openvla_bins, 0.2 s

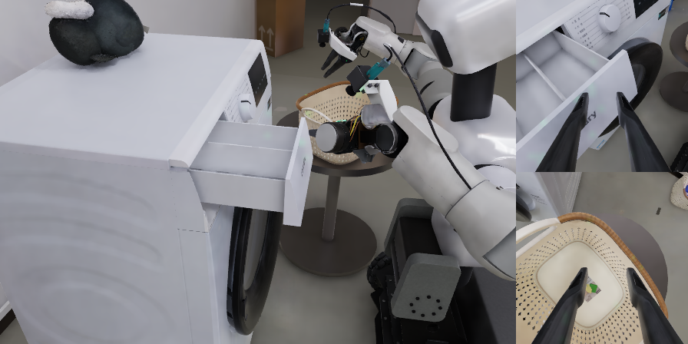R 192 -297 1260, -56 57 60, -6 -75 66, 35. L 104 -67 703, -59 -10 80, 80 -14 58, 27. Camera 1190, 0 -83 -56

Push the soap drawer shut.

128 128 128 128 128 128 223 133 133 125 141 128 123 174
